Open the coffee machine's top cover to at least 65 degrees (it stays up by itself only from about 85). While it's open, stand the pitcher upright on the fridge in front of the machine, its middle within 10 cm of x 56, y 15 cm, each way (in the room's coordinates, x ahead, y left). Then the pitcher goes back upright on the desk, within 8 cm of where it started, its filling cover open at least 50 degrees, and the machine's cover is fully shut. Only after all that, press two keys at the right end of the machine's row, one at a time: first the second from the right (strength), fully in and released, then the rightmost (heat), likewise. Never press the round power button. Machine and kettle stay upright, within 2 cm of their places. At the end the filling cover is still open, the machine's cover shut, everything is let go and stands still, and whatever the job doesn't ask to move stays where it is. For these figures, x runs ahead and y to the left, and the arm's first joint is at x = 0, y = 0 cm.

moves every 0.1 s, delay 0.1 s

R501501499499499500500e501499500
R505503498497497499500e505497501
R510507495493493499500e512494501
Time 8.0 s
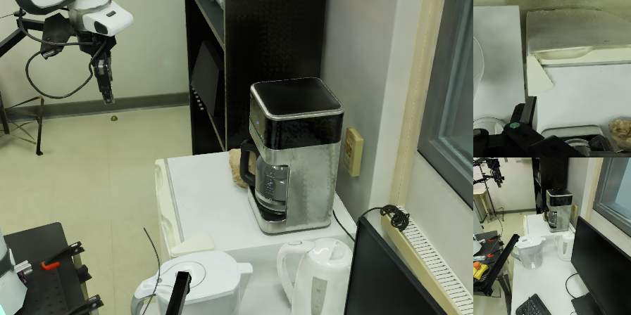C532 R426644538505599512479489597088e320594471

R518511492488488498500e520490503
R526514490484483497500e529485505
R534516491480479496500e538482508
R542516492477474496500e546480512
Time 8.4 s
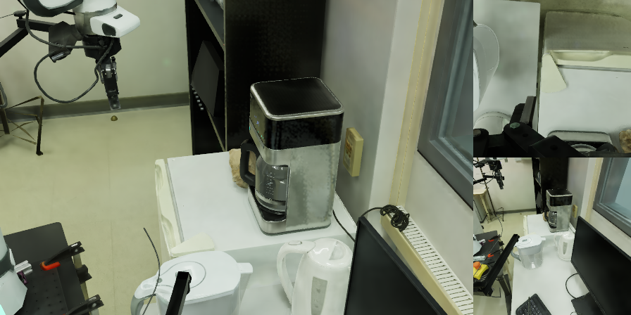C532 R431649534507600499467504594088e325592472

R549516494474470497500e553478516
R555516497471466498500e559479521
R561515501469463498500e563480527
R565515508466461499500e566483533
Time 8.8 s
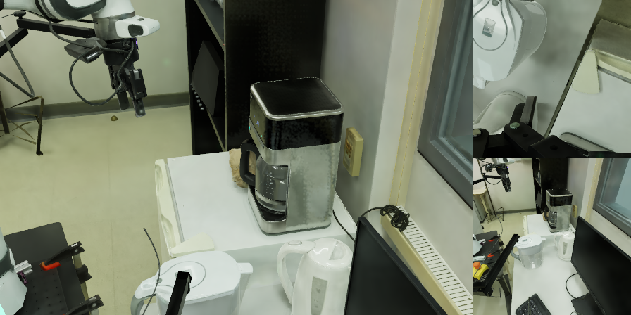C532 R444655531516595474441530574088e338587476

R568515515464459500500e567487539
R570514524462457500500e566491544
R571514533460455501500e565496549
R570514543459455502500e561502554
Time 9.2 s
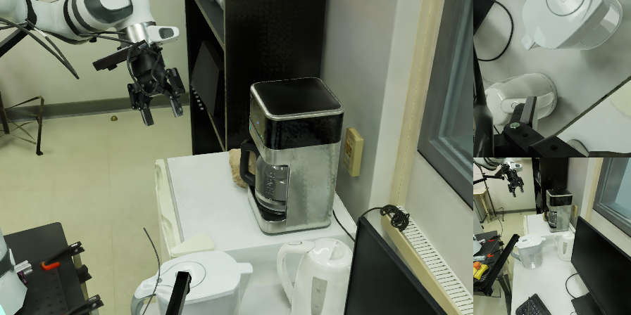C532 R461661535534580450419552527088e354584486

R567514553458455502500e557507557
R563515562458456502500e552512559
R556516569458458501500e547516560
R549518576458459501500e541520559
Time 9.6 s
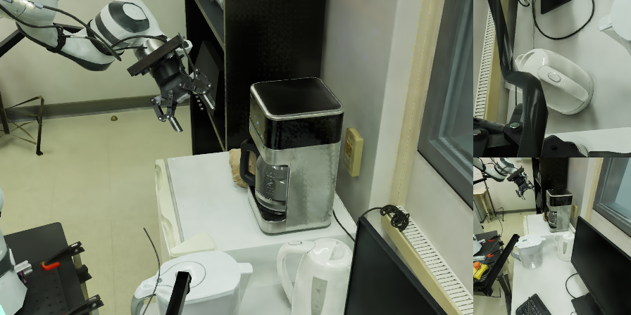C532 R478666549559556442420550466088e369585500

R541519580459462500500e534523558
R534519580461464499500e528525555
R527519578464468499500e522526551
R521519573467471498500e518525546
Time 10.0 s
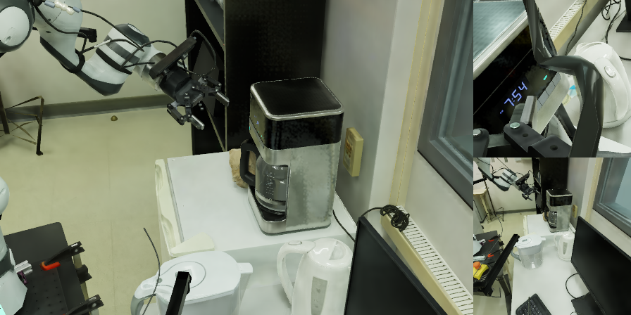C532 R486673569579535449439531427088e377590514

R517517566472475498500e513523539
R513514557476479498500e510521533
R510510546481484498500e507517525
R509504533487489499500e505512517
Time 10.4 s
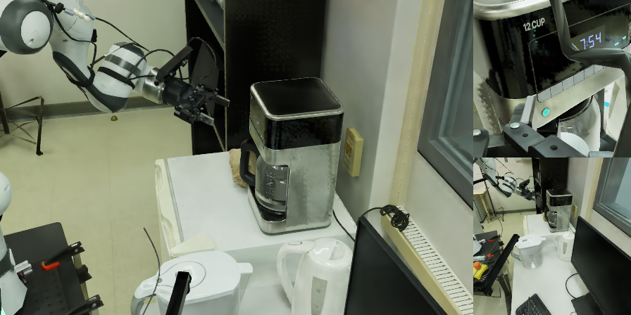C532 R489680586590521463461508408088e381596525

R508499521492494499500e503507510
R508495513496496500500
R508493509498498500500
R507493507
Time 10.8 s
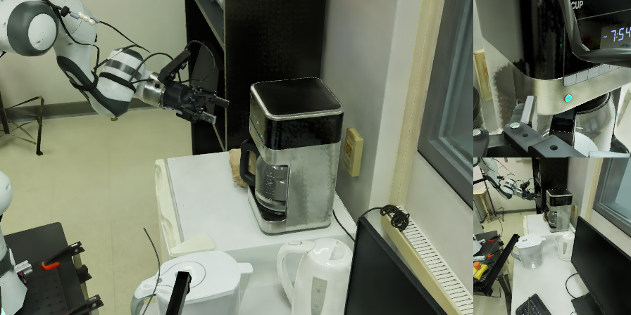C532 R489682591593518467466500406088e382599528

R507494507
R506495506
R505497506
R503498504
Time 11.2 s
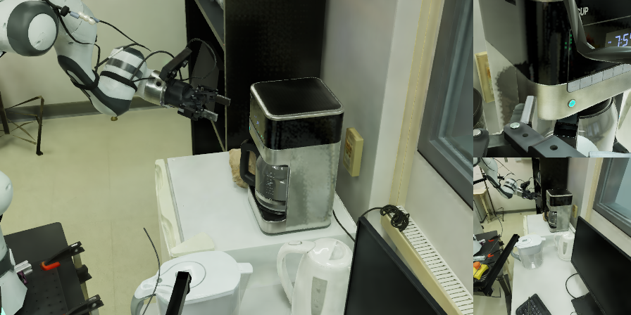C532 R490681592593518468467500406088e382599528

R501500503
hold
hold
hold
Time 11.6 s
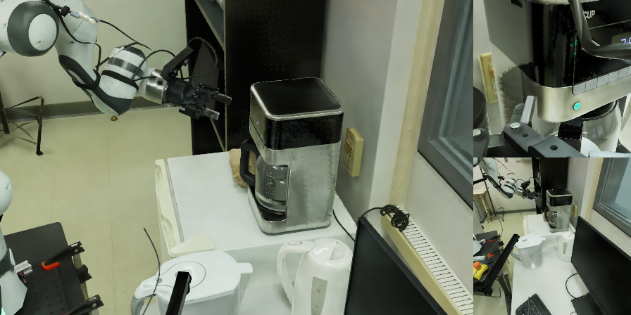C532 R491680593593518468468500405088e382599528

hold
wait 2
R516489501501499502500
R532479503502497505500
R544471504502496507500
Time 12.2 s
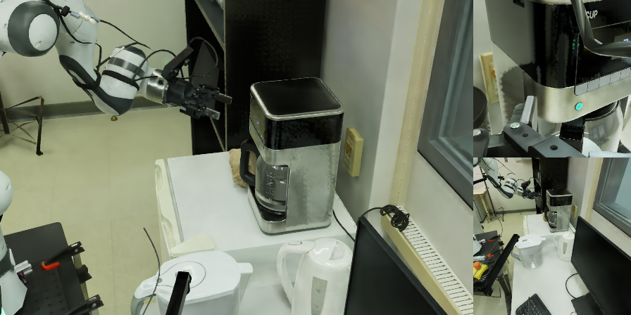C532 R492680594593518469468500405088e382599528

R550467503503496507500
R543474502502498506500
R534483503501499504500
R522493504501500503500
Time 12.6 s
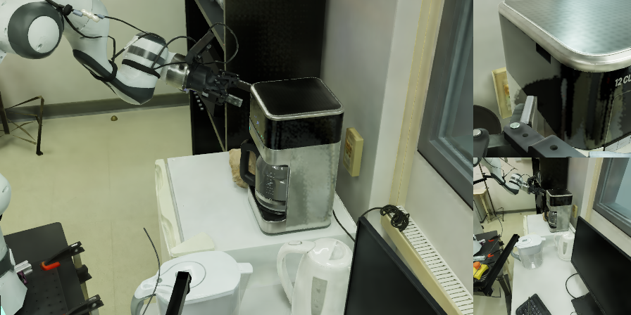C532 R508670595593524473472500404088e386599526

R515502505
R511506505
R510507503
R510507502
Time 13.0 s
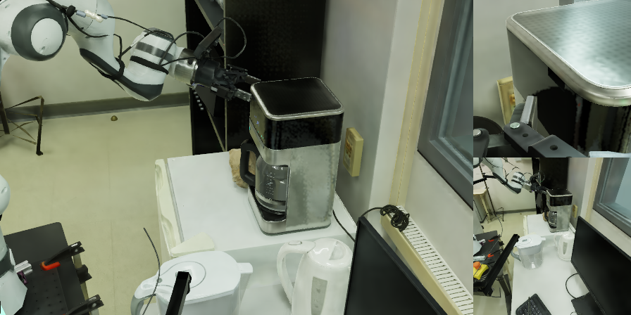C532 R511669596593524473473500404088e387600526

R511506501
R510501501
R510496501501501502500
R510490501501501500500
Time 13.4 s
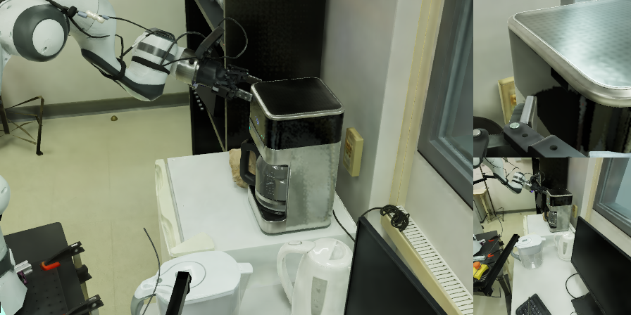C532 R512669597593524473473499404088e388600527

R510483501500501499500
R511474501499501496500
R512465501499500494500
R513455500497500490500
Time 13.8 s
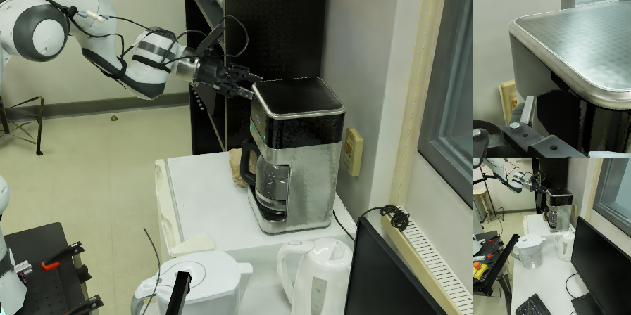C532 R513666597594522473472500404088e388600527

R514450500496501487500
R516446499495501484500
R516446499495502483500
R517450500495502484500
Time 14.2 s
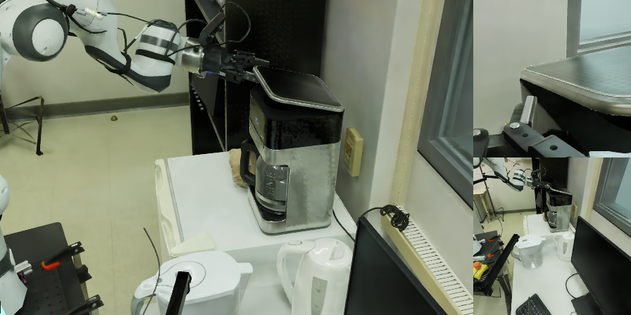C532 R518652598596508474474499403088e388601527

R518454502496502484500
R522457503497502485500
R525459505497502486500
R530463506499501490500
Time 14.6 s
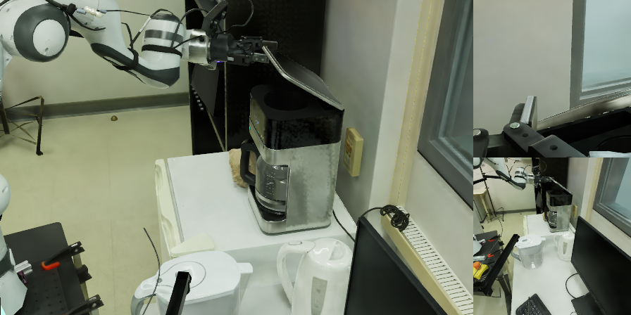C532 R523640599597496474474499403088e389602528

R534465507500500494500
R540470509500498499500
R546474511501496502500
R537483508501496503500
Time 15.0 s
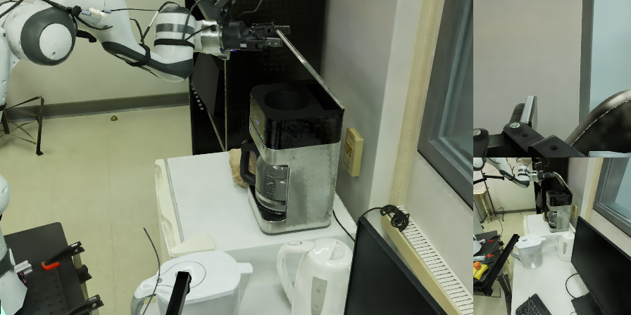C532 R531630601596490476475499403088e392605530

R540490507502496504500
R540496508502496505500
R535500508502497505500
R535504507503498504500
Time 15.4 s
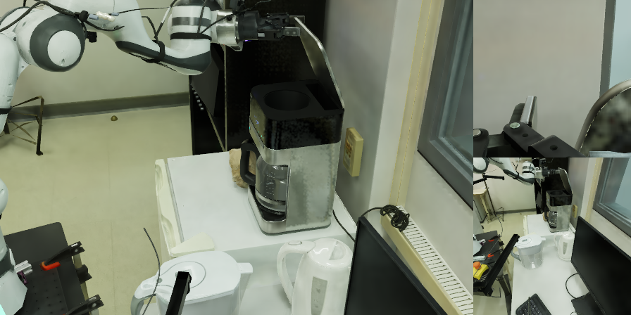C532 R541625603598491481481498402088e397608530

R532507507503499503500
R529508507503499503500
R527509506503499503500
R520507504503499503500
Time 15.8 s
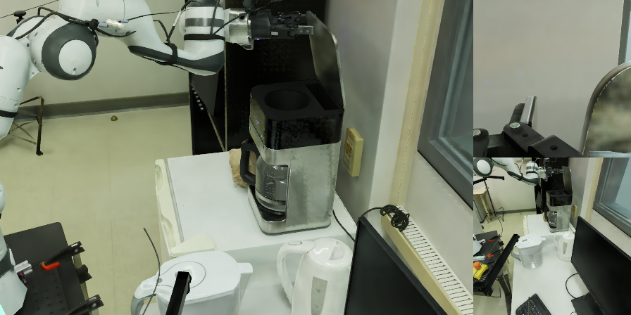C532 R549625605598492484483497401088e402614532

R518507503503499503500
R516507502503499503500
R515507501503499503500
R516507500503500504500
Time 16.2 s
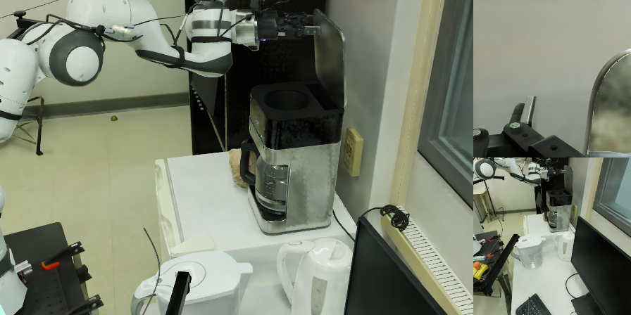C532 R552626606599491485485497401088e405617533

R516507500503500504500
R515507500503500504500
R513507500504500503500
R510507499504500503500
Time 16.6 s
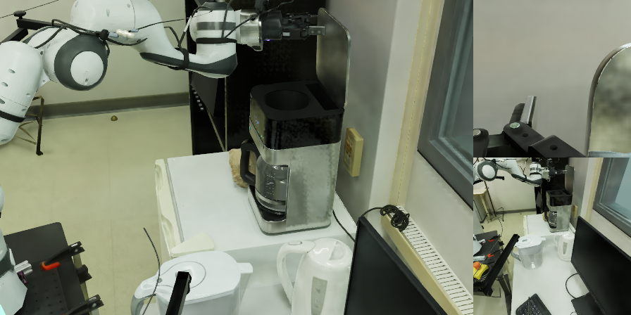C532 R555626606599492486486497401088e407619533

R508507498504500503500
R506506498504500503500
R506505497504500503500
R505505497504500503500
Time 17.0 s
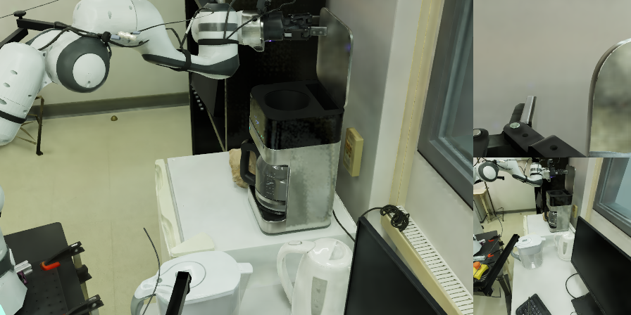C532 R556626607599492486486498401088e408620533

R505505497503501503500
R504504498
R502503500
hold
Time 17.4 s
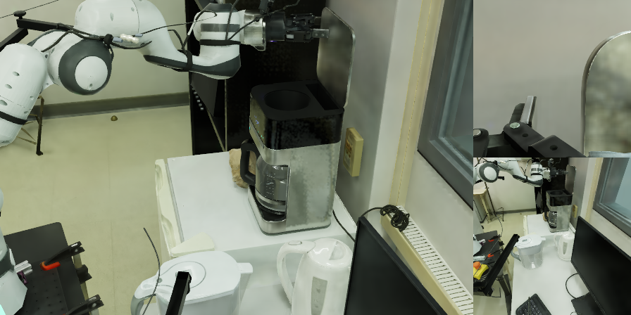C532 R557627606599495486486500401088e409621533

hold
hold
hold
hold
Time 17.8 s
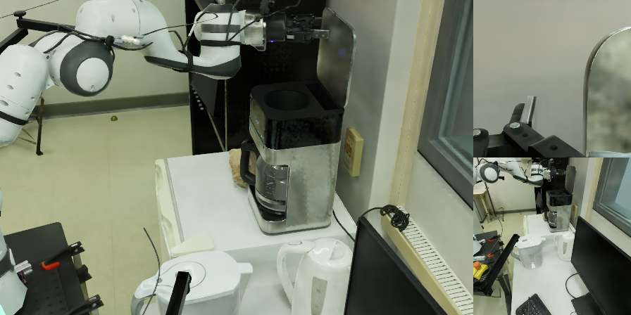C532 R557628606599495486486500401088e409621533

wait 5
R485502495500501503500
R470504491501503506500
R456507487501504508500
R458504487501504507500
R452505483500504508500
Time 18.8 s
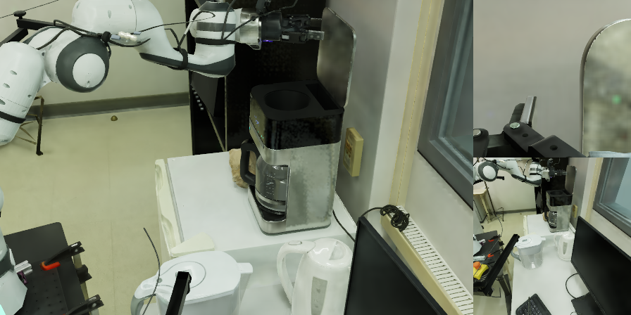C532 R553629606599499484484501401088e407618532

R449507478500505510500
R444510474500505511500
R453508477500504509500
R450509475500504508500
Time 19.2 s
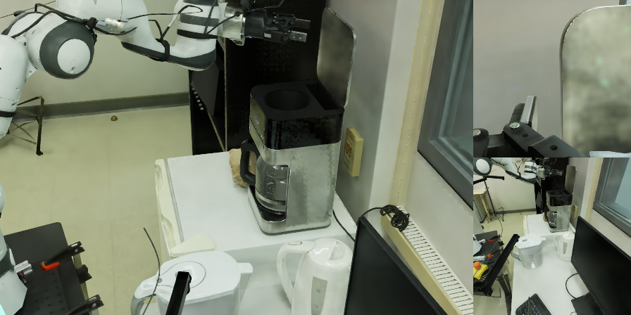C532 R542630605598508481481501402088e400610529

R448511472501505509500
R444513470501506510500
R454509474500505507500
R454510471500506507500
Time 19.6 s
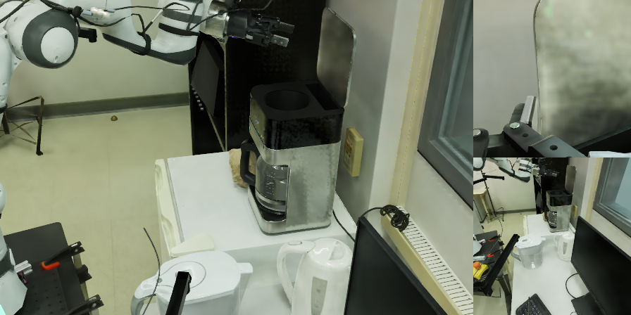C532 R531633601596516478477501403088e393602525

R454513467500506507500
R453517464501507508500
R452519461501508507495
R452520457501509507495
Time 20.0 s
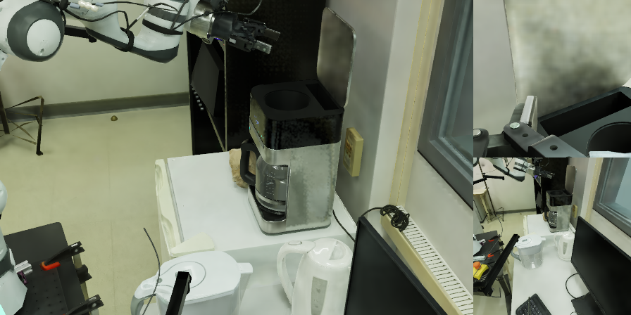C532 R521637596593524473472500404087e388597521

R454520456501509506500
R457522453502509505500
R460523451503510504500
R462525449504511504500
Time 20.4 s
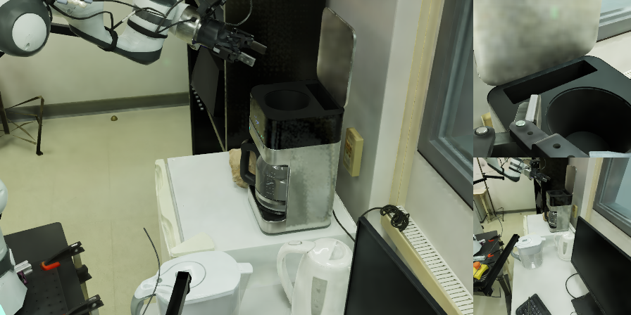C532 R511643588589531466465498406083e383593517

R470518459503509502500
R470518459503509502493
R470520458503509501493
R468523453504510502495
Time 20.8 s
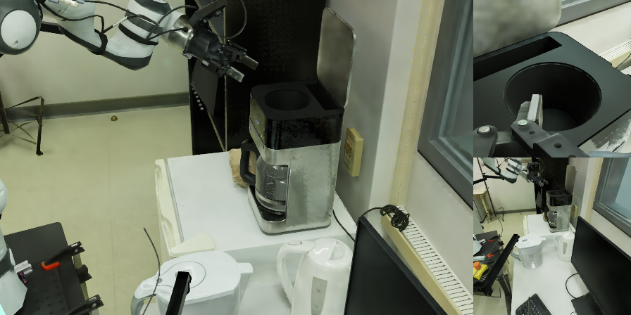C532 R505649578584536460458498409078e380591513

R472518461503508501500
R472518459503509501500
R471518455504510501500
R469522451504511501500
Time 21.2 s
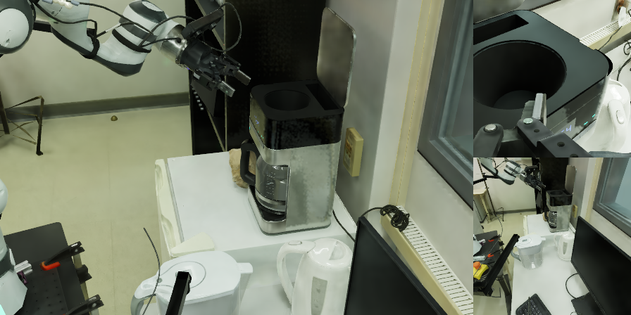C532 R500656571580540455452497412076e378589510

R475516458504509500500
R474517456504509500492
R473519454504510501492
R471522449504511501494
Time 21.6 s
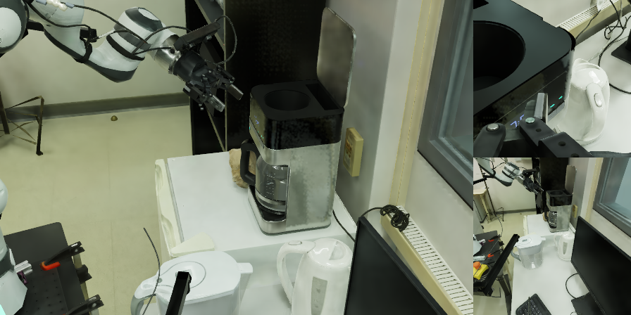C532 R493663561574544449445498417068e375588507

R476516457503509500500
R475517456503509500500
R473519454504510500500
R470522450505512501500
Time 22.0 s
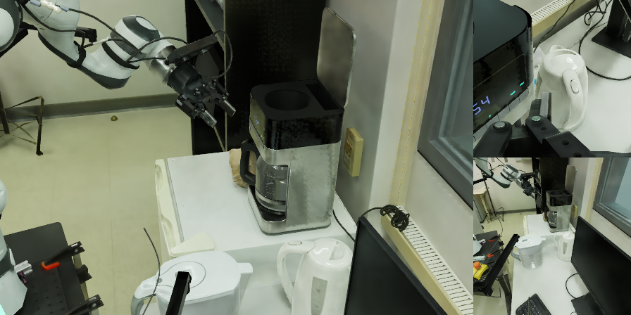C532 R489668554569547446440497420068e374587505

R475516457504510500500
R475516456504510500492
R473518455504510500492
R470522451504511500495
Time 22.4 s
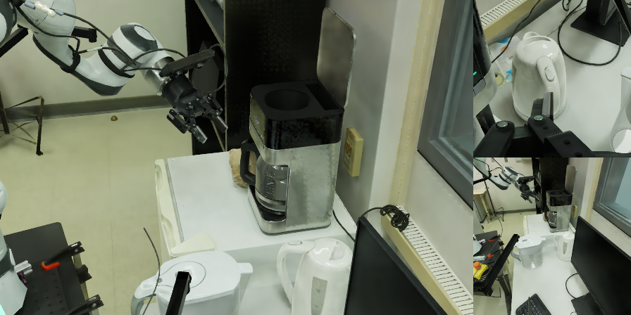C532 R483675544562552441433497426059e372586502

R475517458503509500500
R474517457504509500500
R473518456505510500500
R471522452505511500500
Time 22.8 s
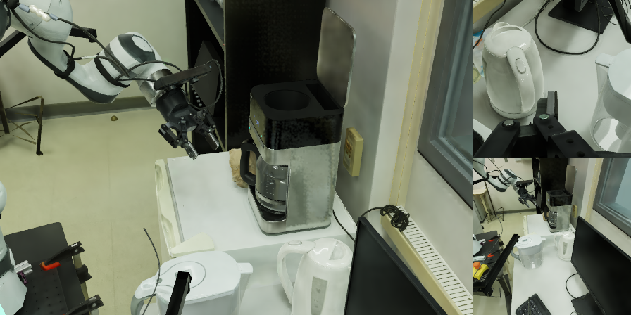C532 R478681536557554438428497431060e371585500

R475517460505508499500
R475519460505508499492
R473522459506509500492
R471525455507510500494
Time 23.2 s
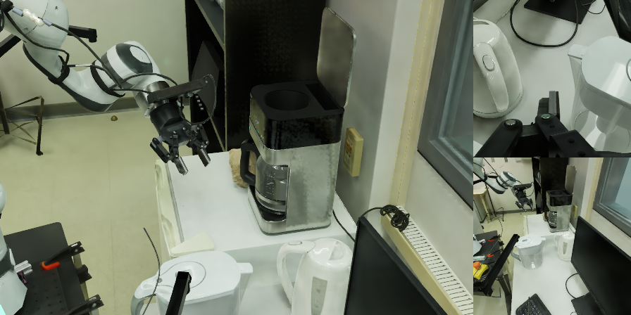C532 R473686527550556435422496437054e369585497

R476520462506508500500
R475521461506508499500
R473522460507509499500
R470526456507510500500
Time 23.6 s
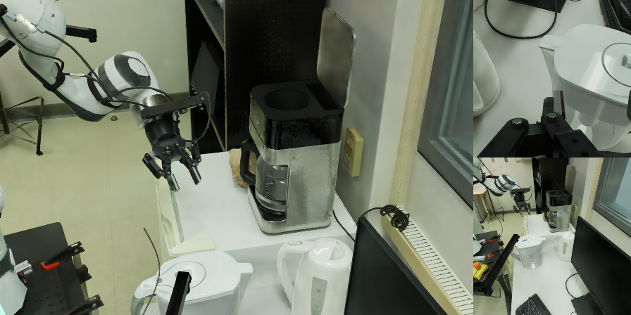C532 R468692518544560433418497443051e368584494

R474520464506508499500
R473522464506509499493
R471524464507510498493
R468528461508512497495
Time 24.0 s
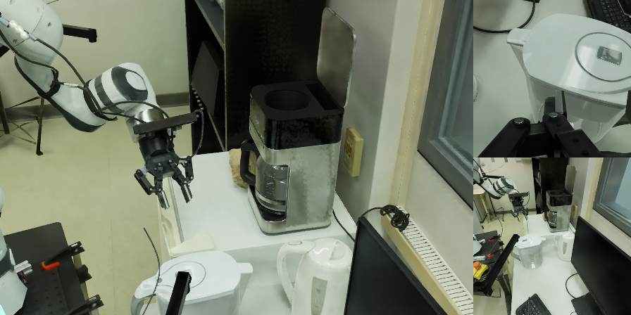C532 R463699510538563432414497449047e367584491

R466532460508513496500
R464534461508514495500
R464534465508514494500
R463535468507514493495
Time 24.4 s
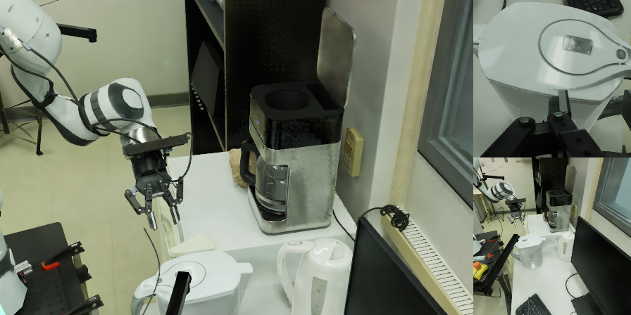C532 R457707501531566432409501459044e367584490

R464535470507515492495
R467534472506514491495
R474527477505511493500
R478524479504509493500
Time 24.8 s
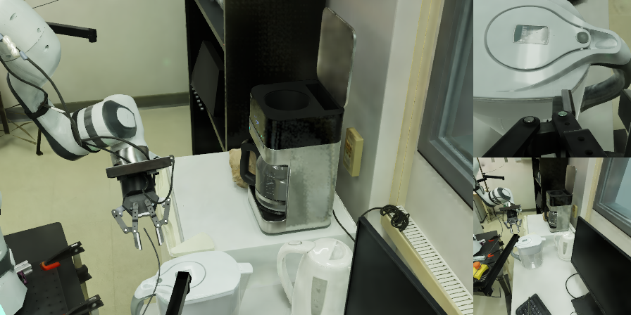C532 R447718494524569432404508474039e367584489

R482521481503508493500
R483520482502507493500
R484518482502506494500
R486516484502505495500
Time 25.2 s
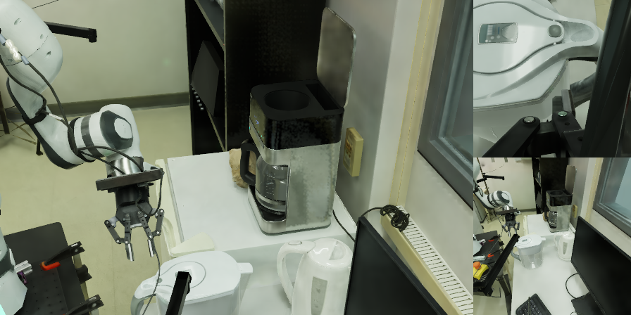C532 R444722492522570432403512481039e369584490

R487514484502505495500
R488513485501504495500
R488512485501504495500
R488512486501503496500
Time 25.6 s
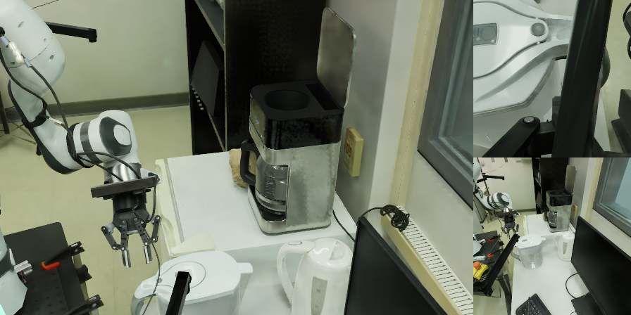C532 R442725490521570432402514485039e370584491

R489511486501503496500
R490509487501502496500
R492506488501502496500
R492505489501501497500
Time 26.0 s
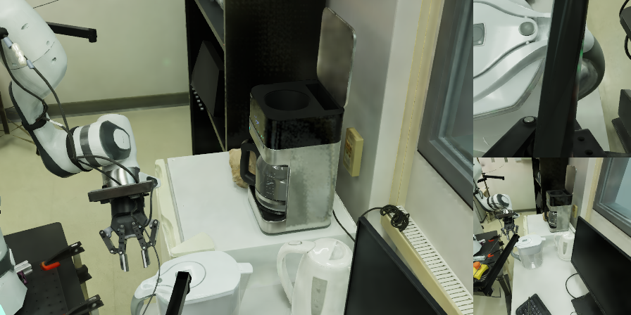C532 R441727489520570432402516487039e371584492

R493504489
R493504490
R493503491
R494501494
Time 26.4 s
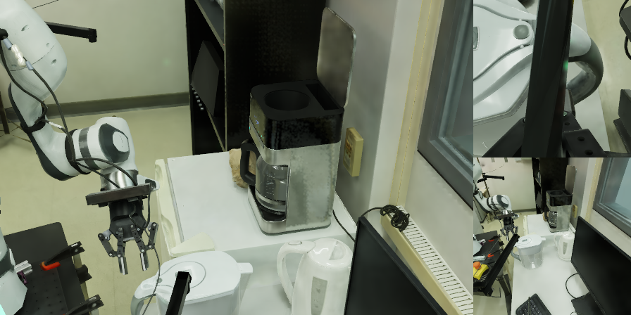C532 R440728488521570432402517488039e371584492

R497499498
R499497500
R501496501
R501497501
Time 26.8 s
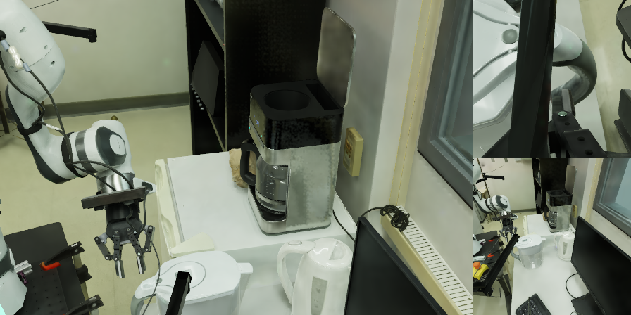C532 R439728487521570432402518488039e371584491

hold
hold
hold
hold
